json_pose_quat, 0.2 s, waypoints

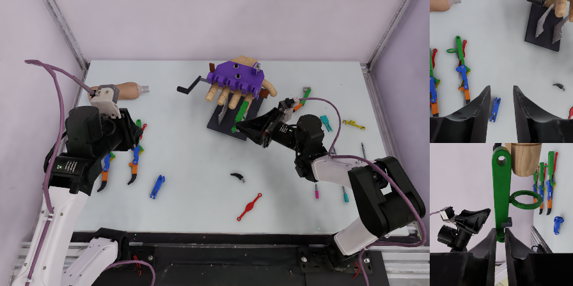R 325 -39 211, 53 85 -2, -3 -1 -100, 9. L 271 248 270, 85 -23 -47, -14 -96 23, 27. Camera -174 18 958, 51 2 -86, 2 -100 -1
{"right": {"position": [0.325, -0.039, 0.211], "rotation": [0.675, -0.685, 0.203, -0.183], "gripper": 0.009}, "left": {"position": [0.271, 0.248, 0.270], "rotation": [0.133, 0.857, -0.003, 0.498], "gripper": 0.027}}

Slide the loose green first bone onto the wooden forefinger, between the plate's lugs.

{"right": {"position": [0.329, -0.038, 0.214], "rotation": [0.676, -0.685, 0.198, -0.187], "gripper": 0.000}, "left": {"position": [0.244, 0.283, 0.265], "rotation": [0.031, 0.880, -0.042, 0.473], "gripper": 0.026}}
